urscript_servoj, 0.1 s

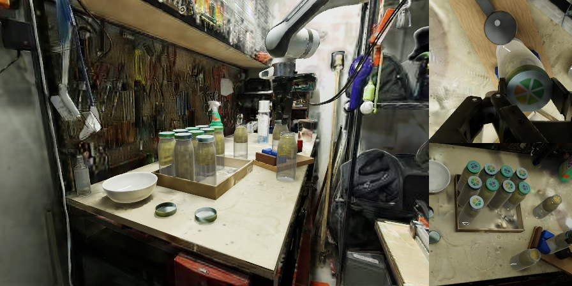R joints -35 10 -4 -106 2 117 -75, 473 -380 179, -1 1 -100, -56 83 1, 52. Camera 311 492 262, 46 -87 -19, -88 -47 -1
servoj([-0.6157, 0.1815, -0.0697, -1.8489, 0.0360, 2.0383, -1.3104])
rq_move(104)

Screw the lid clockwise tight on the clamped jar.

servoj([-0.5672, 0.1766, -0.1196, -1.8661, 0.0416, 2.0681, -0.6536])
rq_move(219)
